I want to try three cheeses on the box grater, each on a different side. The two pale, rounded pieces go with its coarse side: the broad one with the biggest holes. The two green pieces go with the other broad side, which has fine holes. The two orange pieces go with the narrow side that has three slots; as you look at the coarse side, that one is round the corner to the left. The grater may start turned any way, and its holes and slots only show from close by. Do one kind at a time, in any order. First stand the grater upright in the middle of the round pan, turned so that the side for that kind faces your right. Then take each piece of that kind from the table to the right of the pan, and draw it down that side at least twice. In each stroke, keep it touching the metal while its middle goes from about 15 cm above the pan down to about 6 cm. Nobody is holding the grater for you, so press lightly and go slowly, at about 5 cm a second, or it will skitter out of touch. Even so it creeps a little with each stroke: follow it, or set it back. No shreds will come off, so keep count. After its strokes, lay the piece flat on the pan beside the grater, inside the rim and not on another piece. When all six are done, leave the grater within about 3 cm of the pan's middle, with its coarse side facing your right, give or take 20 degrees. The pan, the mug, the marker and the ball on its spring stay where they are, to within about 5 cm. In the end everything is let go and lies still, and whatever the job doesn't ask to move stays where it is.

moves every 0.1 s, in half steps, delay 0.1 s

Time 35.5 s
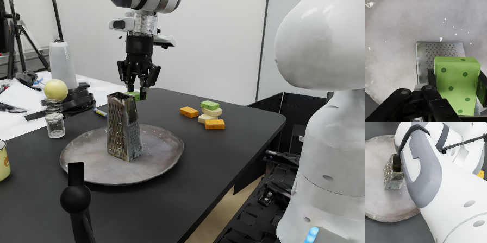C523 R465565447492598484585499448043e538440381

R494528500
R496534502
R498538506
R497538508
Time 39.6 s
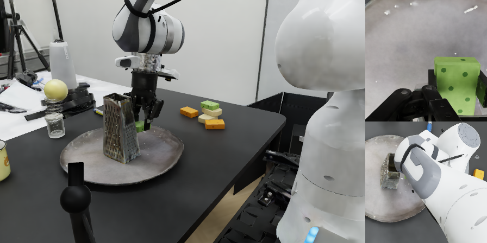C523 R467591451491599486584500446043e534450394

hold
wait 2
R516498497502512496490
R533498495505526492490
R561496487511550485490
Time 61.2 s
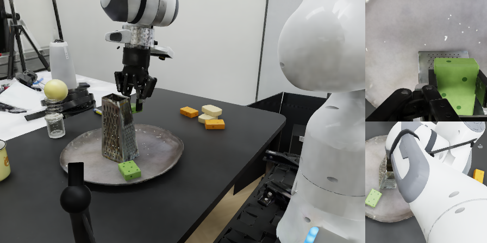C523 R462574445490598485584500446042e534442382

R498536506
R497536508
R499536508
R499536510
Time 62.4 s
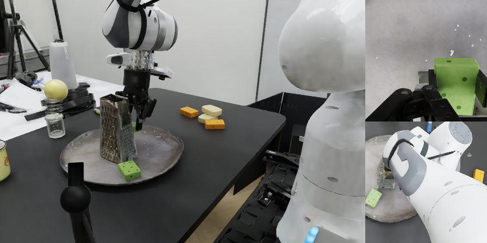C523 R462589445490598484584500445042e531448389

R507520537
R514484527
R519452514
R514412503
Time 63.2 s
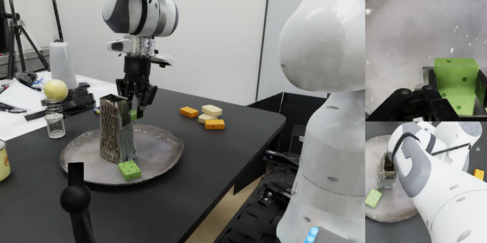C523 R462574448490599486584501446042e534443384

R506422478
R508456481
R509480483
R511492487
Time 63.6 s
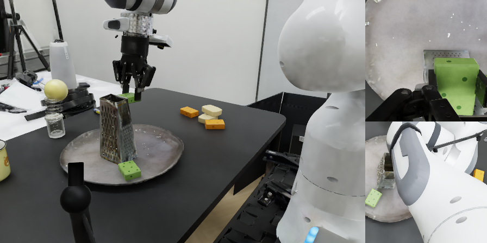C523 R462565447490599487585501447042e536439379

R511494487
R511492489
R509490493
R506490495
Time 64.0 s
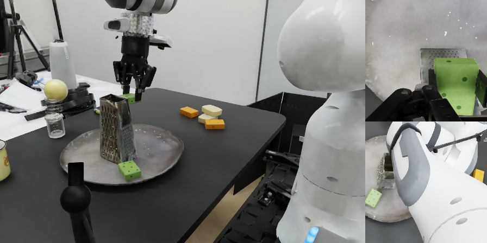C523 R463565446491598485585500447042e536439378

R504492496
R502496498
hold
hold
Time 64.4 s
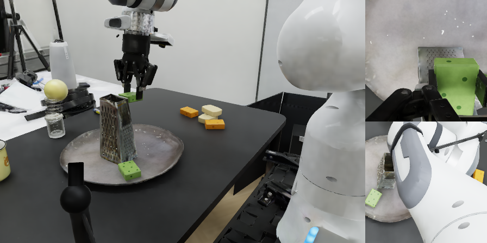C523 R463564445491598485585500447042e537438378

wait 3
R494504496
R491508491
R487512487
R485514485
R487512491
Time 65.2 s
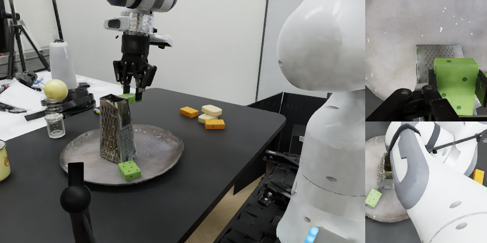C523 R463564443491598484585499447042e537438378

R488510497
R490508501
R490508503
R492506503
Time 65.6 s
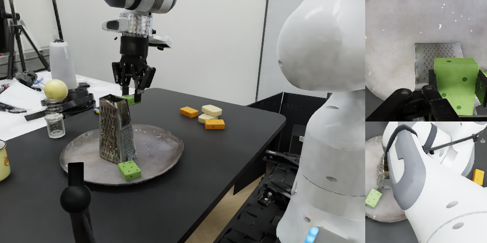C523 R462565442491598484585499447042e537438377

R494506504
R494514504
R496524506
R498534506
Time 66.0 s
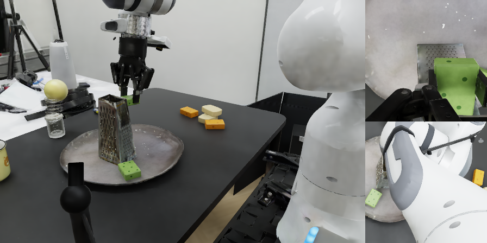C523 R461566442491598485585500447042e536439378

R498538506
R500540506
R499538508
R499538508
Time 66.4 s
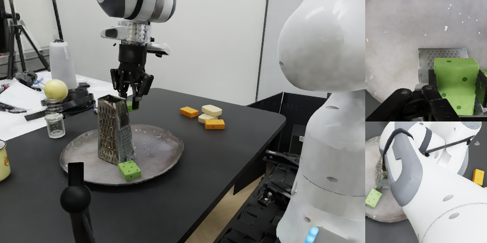C523 R460571442490598485584500446042e535440380

R499536508
R499536510
R499536510
R499536510
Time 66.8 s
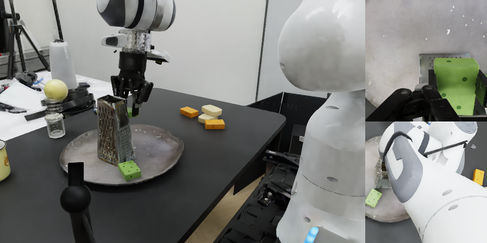C523 R460576442490598484584500445042e534442383

R499538512
R499538512
R499538514502496496490
R499538514502494496490
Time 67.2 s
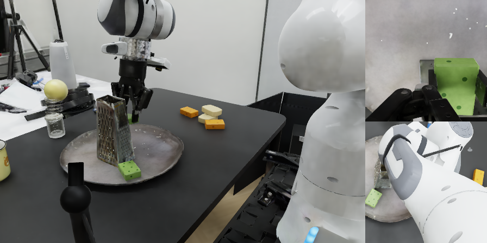C523 R460581442489598484583500445042e532444385

R499538516502494496490
R499538518502494496490
R498538520502496498490
R496538520
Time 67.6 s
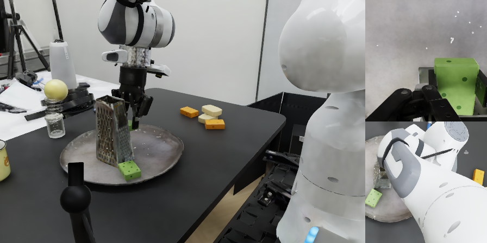C523 R460586442490598484584500445042e531447388

R496538522502494498490
R500530526502494496490
R503522532502494496490
R503512532502494496490
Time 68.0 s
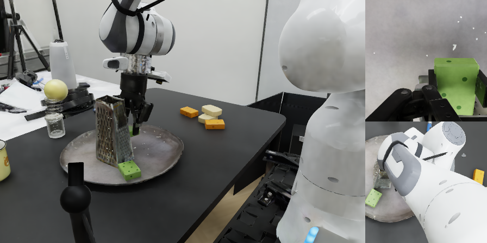C523 R460590442490598484583500445042e530449390

R506504529502494498490
R510500523502494498490
R514496519502492498490
R521494518502492498490
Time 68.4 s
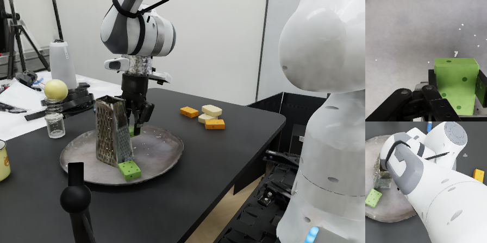C523 R460591444490598484583500444042e530449391

R523492518502492498490
R521492516502492498490
R519492514502492498490
R517492511502492498490
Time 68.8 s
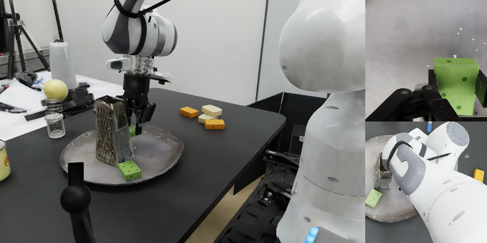C523 R461591445490598485583500444042e530449391

R515492509502490498490
R515492509502490498490
R513492507502492498490
R510492505
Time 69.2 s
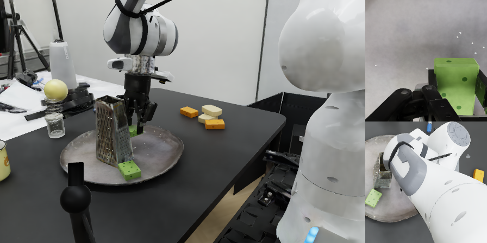C523 R463590446490598486584501446042e530449391

R506494498
R504496494
R500498494
R500500496
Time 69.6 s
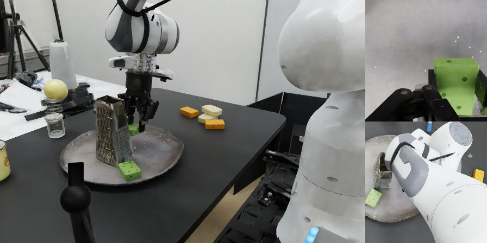C523 R463590447491599486585500447042e531449391

R500502496
hold
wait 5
R514498503502512496490
R530498506505522492490
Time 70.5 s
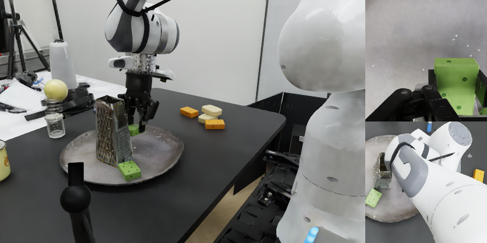C523 R464590446491599485585500447042e531448390

R563496511511546487490
R591494515518566481490
R598494504522580480490
R591490485524586482490
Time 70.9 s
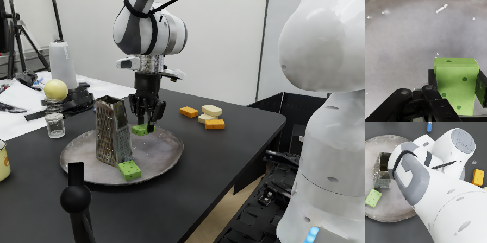C523 R475590448496600491568496427042e532446387

R566490459517590487490
R547490440513592493490
R528498428508592497490
R518506425506592498490
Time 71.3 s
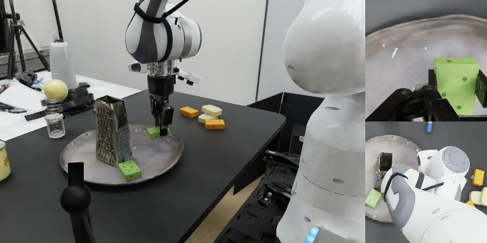C523 R484591441501600498529497404042e533441380

R508524446506566500490
R501540468504542502490
R499544490504522502490
R496546504504514502490
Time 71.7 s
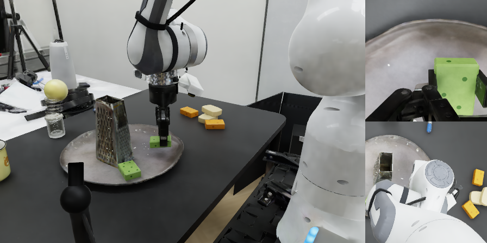C523 R486594433501600498506498400042e531440377

R493546511504512502490
R491544511504510502490
R491534511502508502490
R489524511502508502490
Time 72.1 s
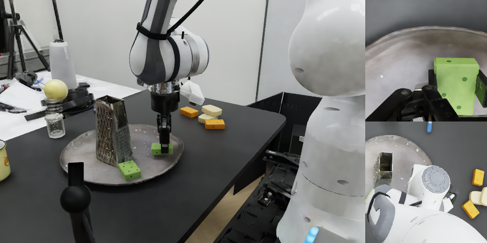C523 R487599432501600499504498400042e530442379

R489514511502508502490
R489510513504508502490
R487508513504506502490
R487508513504506502490
R489508513504506502490
R489508513504506502490
R489508513504506502514
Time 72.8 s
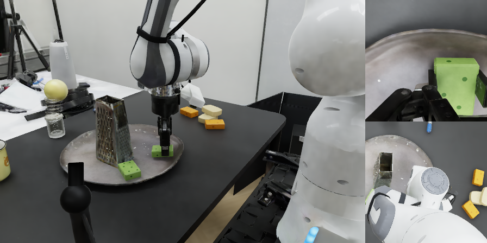C523 R487600432501600499504499400042e529443380

R491510509502506502514
R491508507500506500514
R493506507500504500508
R495504508
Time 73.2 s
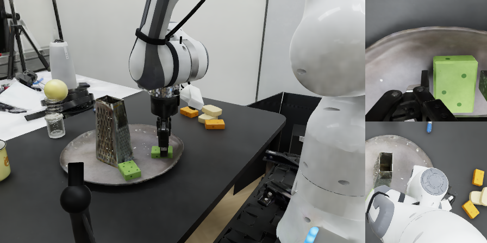C523 R486601433500600500501500400056e528443381

R498502504
hold
hold
hold
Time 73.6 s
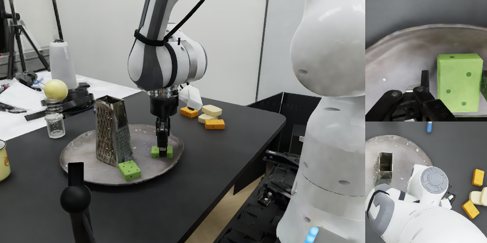C523 R486601434500600500500500400056e528443380

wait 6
R500484498
R500468498
R500432498500500500532
R502400498500500500532
R504360496500498500530
R509334493500498498521
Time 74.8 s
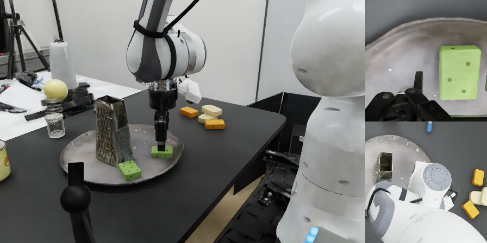C523 R484593435499600500500500400076e532440375

R513318489500498498512
R517312485
R509326485
R499342484
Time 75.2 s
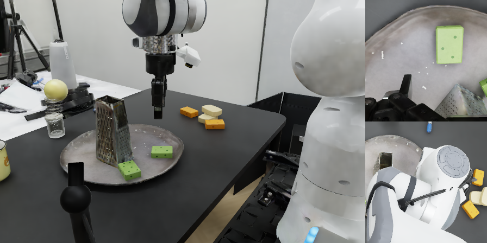C523 R483567435498600499500499400088e543432362

R481384484502476496500
R467420483502456494500
R447458484502432494500
R431482484500416494500
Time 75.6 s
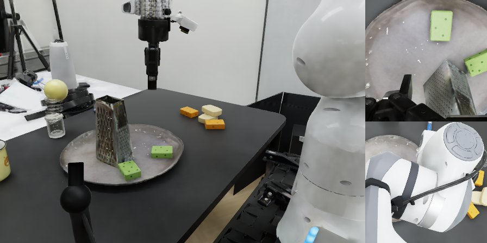C523 R477551432497600500515500401088e548429354

R417498487500408494500
R406510490500404494500
R400516492500404494500
R400518494500406494500
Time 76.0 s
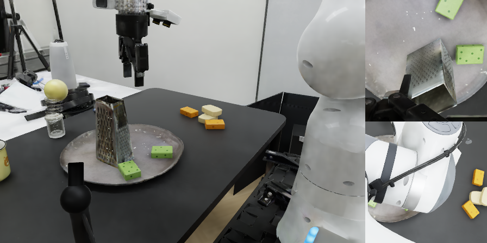C523 R463550428497600500557502418088e544430356

R418516499500420494500
R435512505500436494500
R465508509500458494500
R487504513500474494500
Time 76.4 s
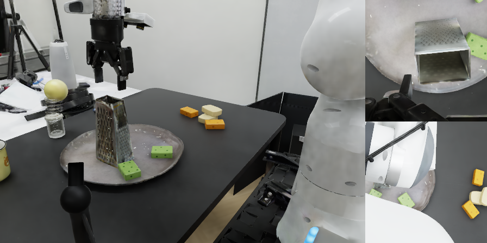C523 R451553426497600499580502440088e537432360

R499500514502484494500
R505498512502488494500
R505498510502490494500
R507498509500492494500
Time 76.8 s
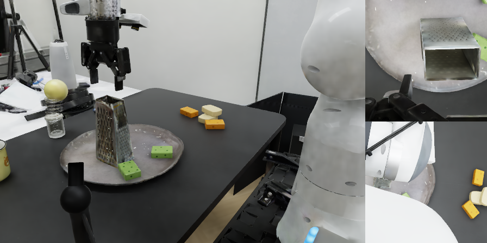C523 R451553427498600499583501444088e536433362

R505500508500494496500
R504500506
R502502506
R502502504
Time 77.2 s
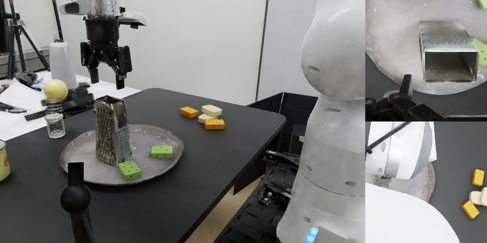C523 R451552427500600500584500446088e536433362

hold
hold
hold
hold
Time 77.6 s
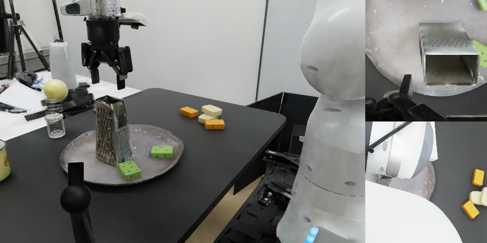C523 R451553428500600500584500446088e535433362

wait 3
R498510500
R496522502
R492540503
R489554507
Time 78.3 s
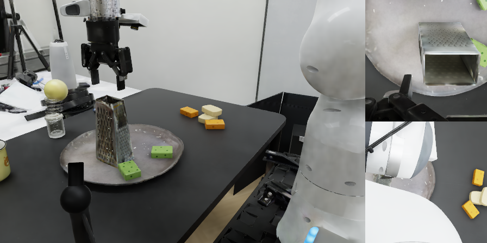C523 R451554427501600499584499446088e534434363

R487560507
R489560507
R492554505
R494548504
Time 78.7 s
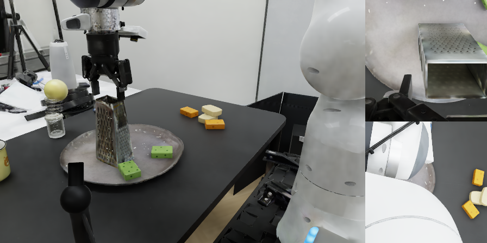C523 R450563428501600498584498446088e531436366

R494542504
R496538502
R500526498
R506516495
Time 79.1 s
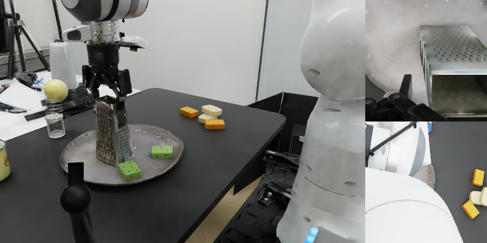C523 R450568428501600498584498446088e529438368

R509506493
R511500493
R509498493
R508498495
R508498495
R508498495
R508498495506500502460
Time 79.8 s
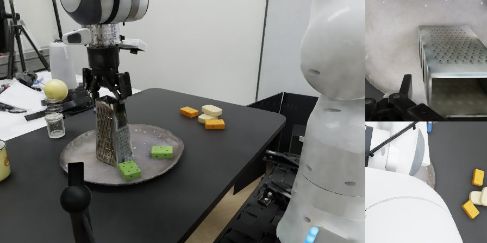C523 R450569428501600498584498446088e529438369

R509496493504500502460
R509496493504502500460
R504494494502502500460
R502496498502502500460
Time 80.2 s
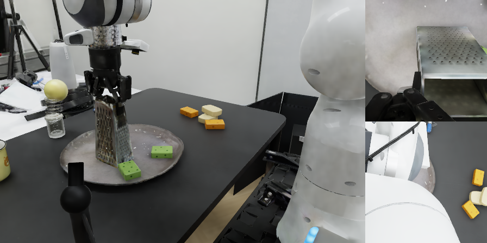C523 R451569427500600500585499447069e529437368

R498496500500502500460
R496496502500502500460
R496498502
R496498502
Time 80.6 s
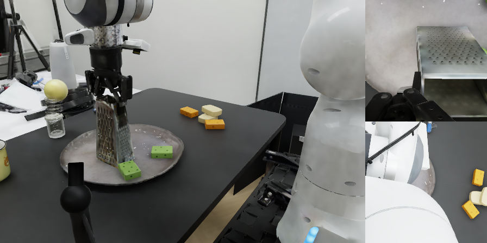C523 R452568427500600500584500446069e530437367

R496500502
R496500502
R496486502
R496472502
R498458504500512500490
R502450504498522498490
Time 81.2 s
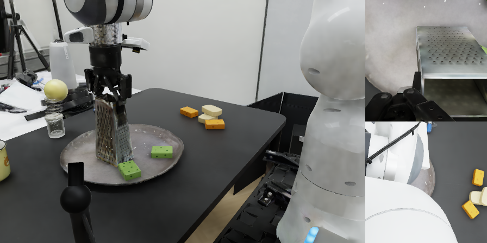C523 R451566427499600501583501445069e531436366

R507458507498542498490
R511472511498558498490
R517486517496570498490
R520496520496576498490
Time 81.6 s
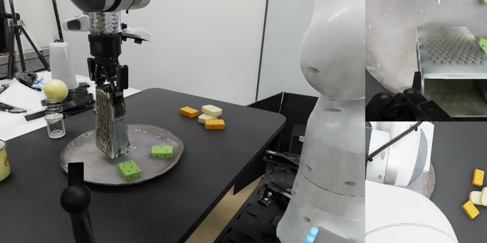C523 R452561429499600501567502425069e533435365

R520500520496578498490
R518500520496578500490
R516500519496578500490
R516500519496578500490
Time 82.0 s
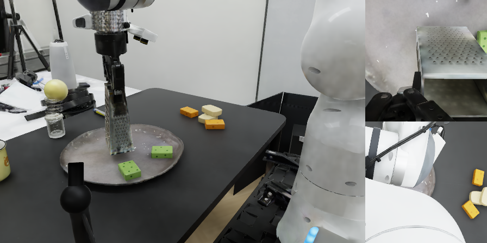C523 R455561432500600501532501405069e534435365

R514500519496578500490
R514500519496578500490
R512500521498578500490
R512500521498580502490
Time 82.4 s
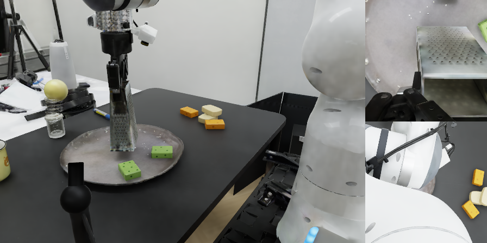C523 R458561435500600501492501400069e534435365

R510504521498576502490
R509508519498572502490
R505520514498554502490
R499530510498540502490
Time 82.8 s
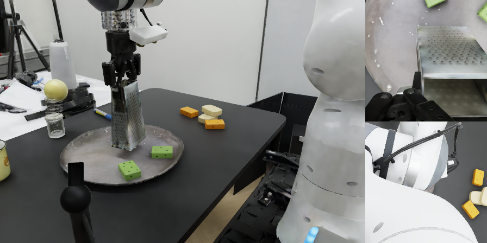C523 R460561438501600501457501410069e534435366

R498538506498524502490
R496544502498512500490
R498544502498506500490
R498542502
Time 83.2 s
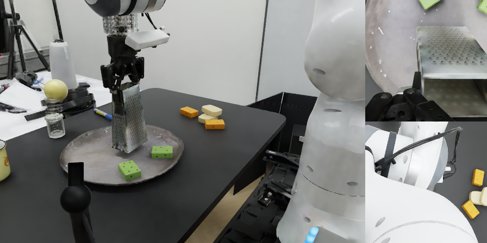C523 R460564438501600501449501414069e532436367

R498532502
R500524504
R500518502
R500514502
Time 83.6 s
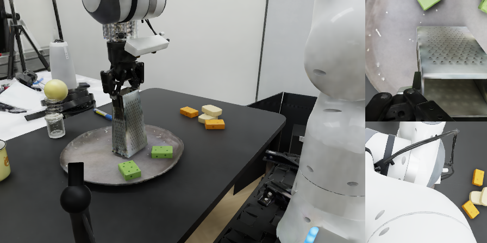C523 R460567438501600501448501414069e531436368

R500514502
R500514502
R498512502
R498510500
R498506500
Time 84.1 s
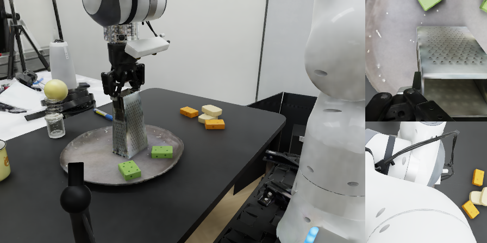C523 R460568438501600501447501415069e530437368

hold
hold
R498496502
R498496502
